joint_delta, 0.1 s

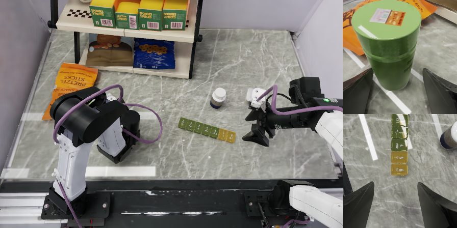R joints -3 68 42 -50 -47 -67, 216 -216 127, 22 73 -65, 96 -30 -1, 68. L joints -36 125 25 80 -77 -20, 332 269 26, 73 68 -8, 68 -73 2, 78. Camera -52 32 755, 45 -2 -89, -1 -100 2

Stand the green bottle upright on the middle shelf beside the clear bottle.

R500500500500500500499 L508511504483497500499
